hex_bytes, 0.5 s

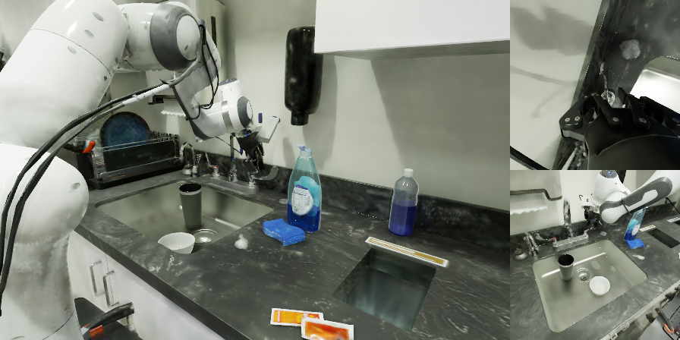R 16 313 1067, 30 91 28, -31 37 -88, 46. Camera 405, 0 28 96, 100 1 0

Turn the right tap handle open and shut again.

8018059198008008007AF
